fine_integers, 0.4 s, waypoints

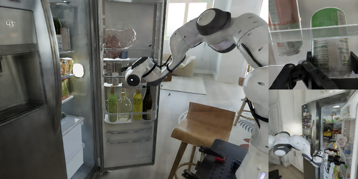R 807 -348 1016, 62 -78 1, 78 62 10, 67. Camera 76 626 1242, 56 -77 -30, -80 -59 3
80694,-34826,101604,7638,14020,-6239,6664

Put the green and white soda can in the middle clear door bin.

82120,-35787,99647,8416,17562,-5475,2715
